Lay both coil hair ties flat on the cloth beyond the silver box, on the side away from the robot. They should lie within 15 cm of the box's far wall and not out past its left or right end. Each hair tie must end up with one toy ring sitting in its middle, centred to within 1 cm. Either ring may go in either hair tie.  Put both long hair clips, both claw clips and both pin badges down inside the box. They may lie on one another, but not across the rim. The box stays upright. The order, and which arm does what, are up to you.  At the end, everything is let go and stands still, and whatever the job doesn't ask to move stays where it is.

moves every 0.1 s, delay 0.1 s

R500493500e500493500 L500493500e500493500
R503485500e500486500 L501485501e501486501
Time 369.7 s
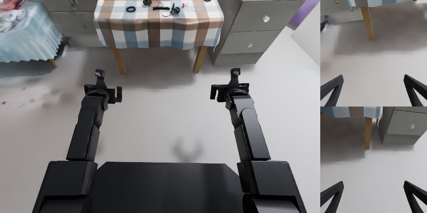C560 R572630347509552585599488497099e576607229 L440632346494556583599512499099e432607229

R503478500e500479500 L501477502e501479501
R502472500e500473500 L501472501e500473501
R501468500e500469500 L501468501e500469501
R501464500e500465500 L501464501e500465501
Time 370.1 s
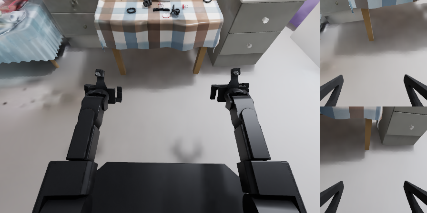C560 R573628352508552585599488497099e578606234 L440631350494556583599512500099e433606233

R501460501e499461500 L500461501e501461501
R500457501e498458500 L500457502e501457500
R500457501e498454499 L500457502e501453500
R501457501e498450499 L499457501e501449500
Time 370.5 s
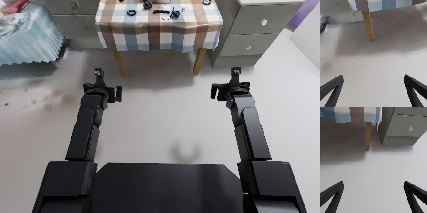C561 R573628346509553584599489497099e578608228 L441631345494557582599511499099e433609228

R502456502e498446499 L499457502e501446500
R502456501e497442499 L499456502e502442500
R502455502e496439499 L500457502e504438500
R502455502e495435498 L500456503e505435499
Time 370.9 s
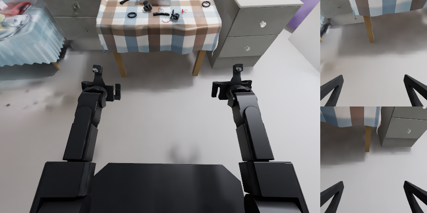C560 R570622351508553584599489497099e577605234 L438625350494557582599511500099e430605233

R502462503e493438498 L500462503e506438499
R502468503e492442498 L500469504e507441499
R502466503e492438498 L499467503e507437499
R502469502e492441498 L499470502e507440499
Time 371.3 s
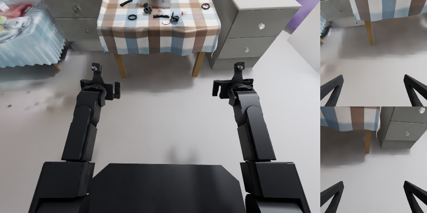C560 R572623350508553585599489498099e580608233 L441626349494556583599511500099e432608232

R502465503e492437498 L499466503e507436499
R502469502e492440498 L499469503e507439499
R502464503e492436498 L499465503e507435499
R502468502e492439498 L499468503e507438499
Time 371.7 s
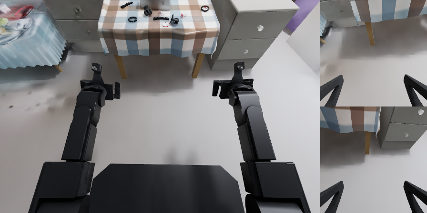C561 R574623350508553584599489497099e581608233 L442626348494557582599511500099e433608232

R502470503e492442498 L499471503e507441499
R502467503e492438498 L500467503e508437499
R502470502e492441498 L499470502e508440499
R502472502e492444498 L500473503e508443499
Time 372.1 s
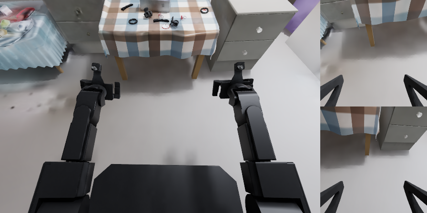C560 R567622353509553585599489497099e573606235 L435624352494556583599511499099e426607236

R502476502e492447498 L499477503e508446499
R502479501e492450498 L499480502e508449499
R502482501e492453498 L500481501e507452499
R502482500e493455498 L500481501e507455499
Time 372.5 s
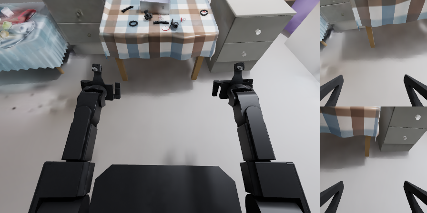C560 R577622346509552585599489497099e583606228 L445625345495555583599511499099e435606229

R501482500e493458498 L500481501e507458499
R500482500e493461498 L500482501e506461499
R500483500e494464498 L501482501e506464499
R500483500e494467499 L502482500e506467499
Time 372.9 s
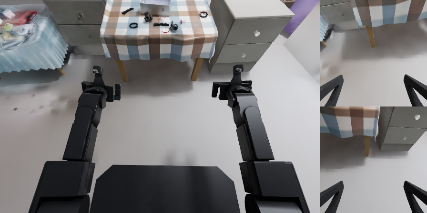C560 R572623351508552585599489497099e578605233 L439626349493556583599512500099e431605232

R500483500e496470499 L501482500e506470499
R500483500e497472499 L501483500e504472499
R499483500e498475499 L499484500e502475499
R499483500e498478500 L500484500e501478500
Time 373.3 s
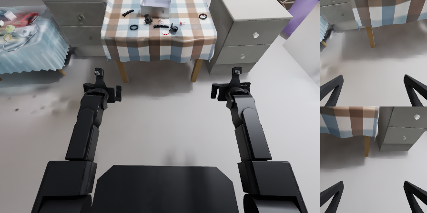C560 R575626354509552585599489497099e581605236 L442629352494556583599511500099e435605235

R500483500e499481499 L500483500e501481500
R500485500e499483499 L501484500e501484500
R500488500e499486500 L501487500e501487500
R500491500e499489500 L501490500e501490500
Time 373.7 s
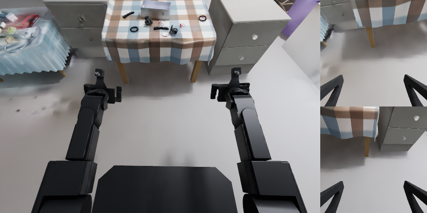C561 R577628350510552585599489495099e580606232 L444631350495556583599511498099e435606233

R500494501 L501493500
R500496501 L501496501
R500497501 L501498501
R500497501 L501498501
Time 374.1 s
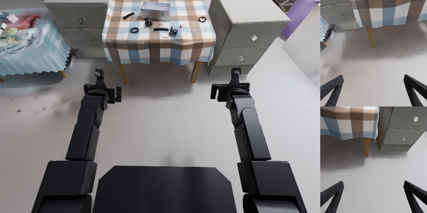C561 R577628350510552585599489495099e580606232 L444631350495556582599511498099e435606233

R500497501 L501498501
R500498501 L501498501
L501498500
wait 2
R498491492493499500471 L505493490495504502471
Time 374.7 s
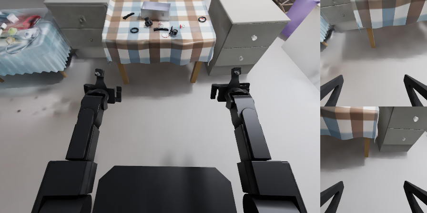C561 R577628350510552585599489495099e580606232 L444631350495556583599511498099e435606233

R495484484486498500471 L510487479491508504471
R494469485488497500483 L512473471490512507484
R493467484488497500500 L511473461486515509500
R495469484487497500500 L512468458485517510500
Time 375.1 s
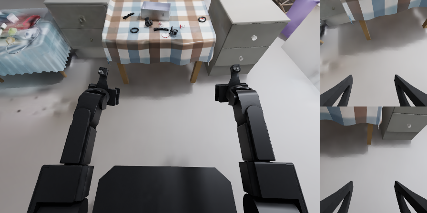C561 R574626343508570571599490500068e581606232 L449627341501569572598515485068e432606231

R494466486487496500500 L514465458485518510500
R494464489488496500500 L517464458485518510500
R495465489488496500500 L516466458485517510500
R493468487487496500500 L517466460485518509500
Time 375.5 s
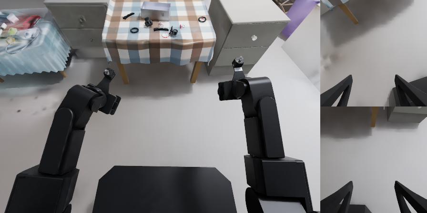C561 R572617334504586551600492506068e586603237 L456617323505587550589519457069e421600233

R494468487487497499500 L516465461485518510500e380395583
R502469485487493493500 L500469461486521518500e389366605
R504472479483493492500e595374576 L505474454482519514500e434371600
R500477475482494494500e557392562 L507482451482516512500e467394581
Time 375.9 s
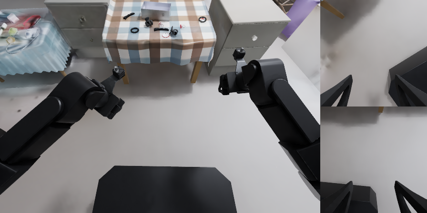C561 R568608329498594534599499510068e614582253 L463606312508594534577516439069e395576254

R501479476483495495500e531412548 L498484456484513512500e483411564
R506484489493496495500 L489489473491508510500e490442535
R503493497499498498500 L491494491499504506500
R501501496 L496503493
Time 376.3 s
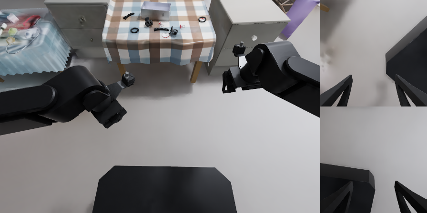C561 R567601323500599517599498515068e627554270 L466600302501598520566514426069e389550276

R500501497 L496504494
R500501497 L496503495
R500501497 L497503495
R500500497 L497502497
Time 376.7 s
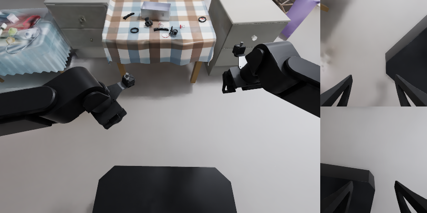C560 R564602326499599517599498517068e624555273 L462602302501598519567514427069e386551276

R500500498 L497501498
L497500499
L498500499
hold
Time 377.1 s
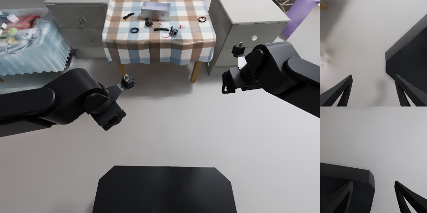C560 R563602326499599517598498517068e624555273 L462602302500598518567514427069e386552276

hold
B505500501
B510500501
B515500500
B519500500
B520500500
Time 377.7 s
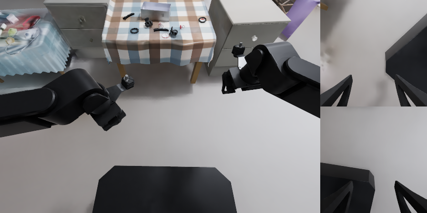C560 R563602326499599517598498517068e624555274 L462602302500598518567514427069e386552276

B521500500
B520501500
B520501500
B520501500
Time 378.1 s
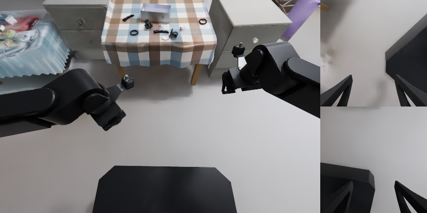C561 R560600324500599517599498516068e620553271 L458600301500598518566514426069e382549276

B520501500
B521501500
B521501500
B521501500
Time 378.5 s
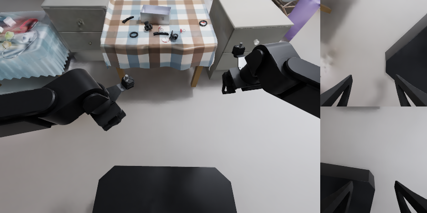C561 R566602324499599517599498517068e627555272 L464602301500598518567514427069e388551275

B521501500
B520501500
B520501500
B520501500
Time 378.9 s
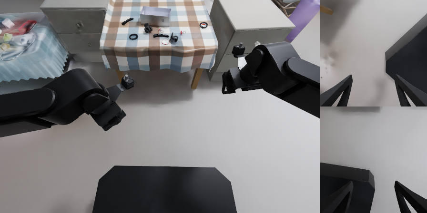C561 R563603329499599517598498517068e624556277 L461603305500598518567514427069e385552280

B520501500
B520501500
B520501500
B520501500
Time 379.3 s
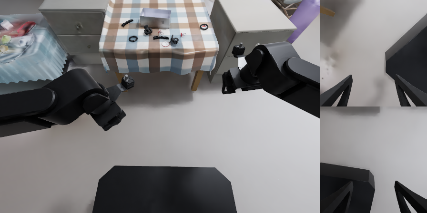C560 R562603326499599517598498518068e623556274 L461603301500598518567514427069e385552275

B521501500
B521501500
B521501500
B521501500
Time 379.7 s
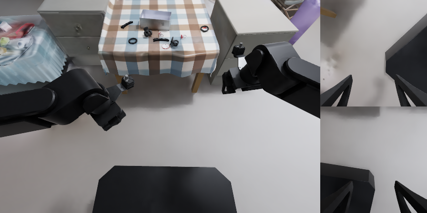C561 R562604321500599517599498516068e622557267 L460604298500598518566514426069e384553273

B520501500
B520501500
B520501500
B520501500
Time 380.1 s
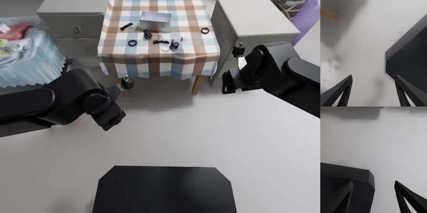C561 R563603324499599517598498518068e624556272 L461603300500598518567514427069e386552273

B521501500
B521501500
B521501500
B520501500
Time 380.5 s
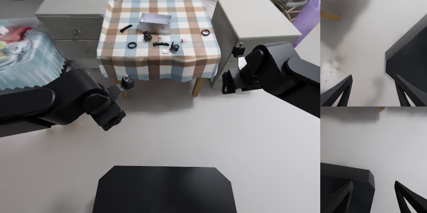C560 R563600324500599517599498517068e624553271 L461600300500598518566514426069e385549275

B520501500
B520501500
B520501500
B520501500
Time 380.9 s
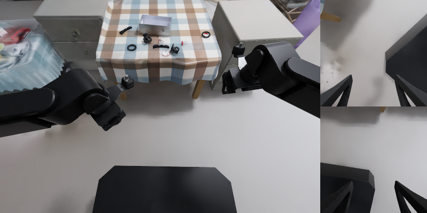C560 R562603325500599517599498516068e622556272 L460603303500598518566514426069e384553278

B521501500
B521501500
B521501500
B521501500
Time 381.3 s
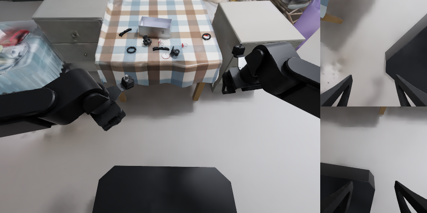C560 R565601324499599517598498517068e626554272 L463601300500598518567514427069e387550275

B520501500
B520501500
B520501500
B520501500
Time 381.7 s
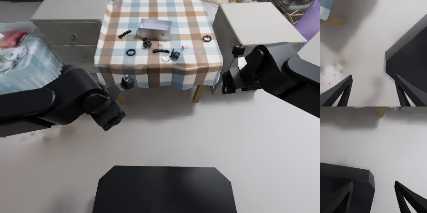C560 R563600325500599517599498516068e624553272 L461600302500598518566514426069e386549277

B520502500
B520502500
B520502500
B520501500
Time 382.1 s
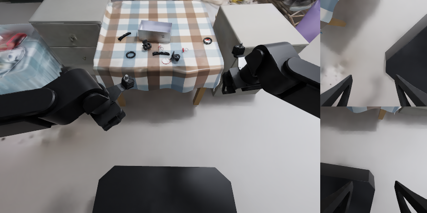C560 R570601327500599517599498517068e630554275 L468601304500598518566514426069e392550279

B521501500
B521501500
B521501500
B521501500
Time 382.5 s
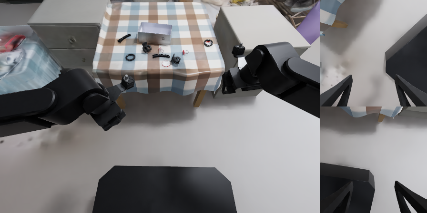C561 R563603324499599517599498517068e624556271 L461603301500598518567514427069e386552275

B520501500
B520501500
B520501500
B520501500
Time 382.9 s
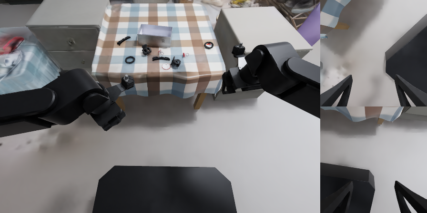C560 R564603324499599517598498517068e625556271 L462603300500598518567514427069e387552274

B520501500
B520501500
B521501500
B521501500
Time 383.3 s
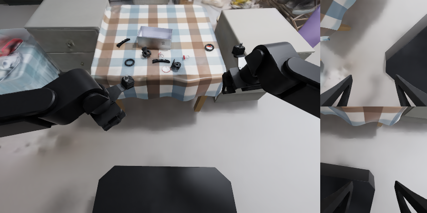C560 R566603324499599517598498517068e627556272 L464602301500598518567514427069e389552275

B521501500
B521501500
B520501500
B520501500
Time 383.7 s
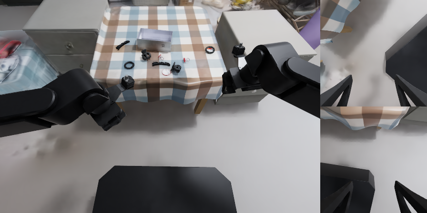C560 R564597322500599517599498517068e625550269 L462597298500598518566514426069e386547273

B520501500
B520501500
B520501500
B520501500
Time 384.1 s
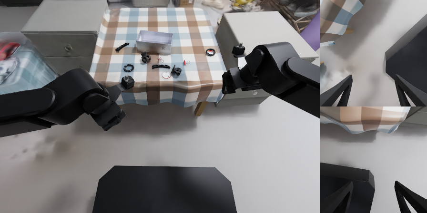C560 R563600328499599517599498517068e623553275 L461600304500598518566514427069e385549279

B520501500
B520501500
B521501500
B521501500
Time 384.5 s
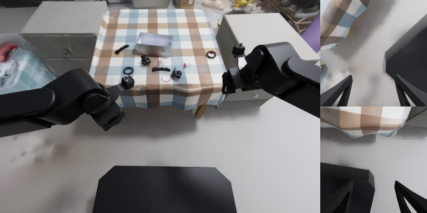C560 R563604328499599517598498518068e624557275 L462603303500598518567514427069e386553277

B521501500
B521501500
B520501500
B520501500
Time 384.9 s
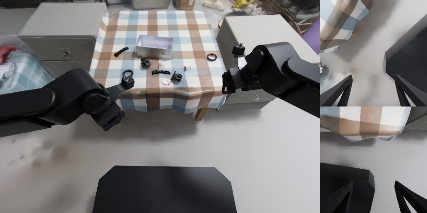C561 R566602325499599517599498517068e626555272 L464602301500598518567514427069e388551276

B520501500
B520502500
B520502500
B520501500
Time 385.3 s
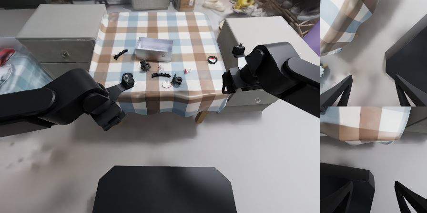C560 R565604326499599517599498517068e625557273 L463604302500598518567514427069e387553277

B521501500
B521501500
B521501500
B521501500
